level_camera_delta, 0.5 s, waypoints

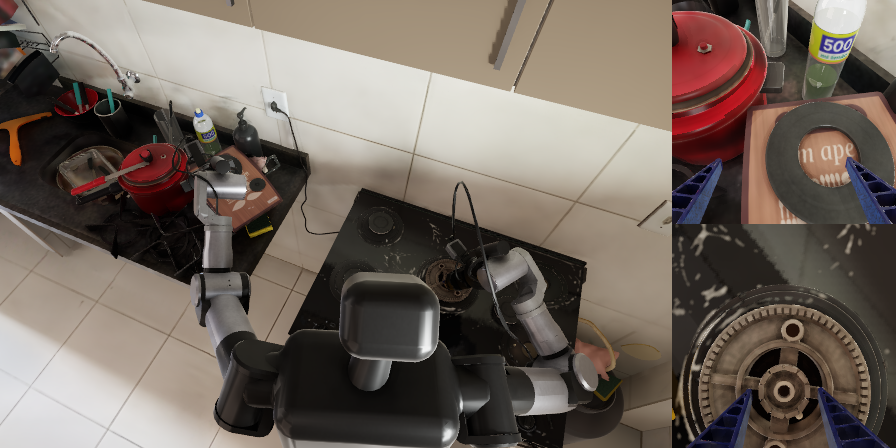R 339 1134 536, -24 88 40, 86 0 51, 52. L -418 979 830, -43 56 71, 85 -3 53, 99. Camera 1162, -1 84 54, 100 1 0

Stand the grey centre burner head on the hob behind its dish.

R500506500500500500497 L500500500500500500501
